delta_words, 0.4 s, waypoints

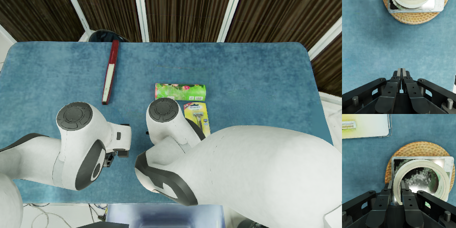R -14 774 184, 0 100 -4, 2 -4 -100, 12. L -190 729 159, -1 100 0, 1 0 -100, 1. Camera 829, 1 92 38, 100 -1 0

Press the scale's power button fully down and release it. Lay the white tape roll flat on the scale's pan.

R right 2 down 3 near 2 tipaway 2 cw 1 close 11 L down 1 near 1 tipaway 0 close 1
